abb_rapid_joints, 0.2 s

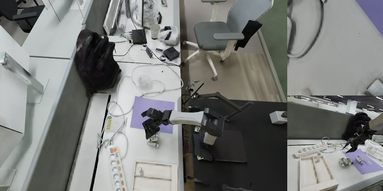R joints -18 103 62 -22 -27 38, 386 -17 104, 53 30 -79, -57 -56 -60, 39. Camera 415 208 1155, 2 -45 -89, -100 -6 0
MoveAbsJ [-17.6,103.1,62.4,-21.6,-26.8,37.5], vmax, fine, tool0;
g_MoveTo 38.9;

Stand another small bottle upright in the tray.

MoveAbsJ [-26.3,92.4,45.2,-3.9,-26.3,11.3], vmax, fine, tool0;
g_MoveTo 38.7;
